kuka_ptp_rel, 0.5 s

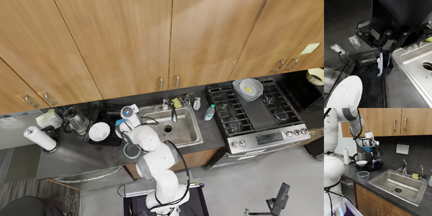R joints 6 11 13 -121 -9 162 44, 655 225 387, 47 16 -87, -24 -92 -30, 33. Camera -89 51 1576, 54 -9 -84, -17 -99 0

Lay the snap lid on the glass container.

PTP_REL {A1 1.68, A2 2.72, A3 -1.84, A4 1.53, A5 -1.58, A6 1.30, A7 1.74}
GRIP(31.7)
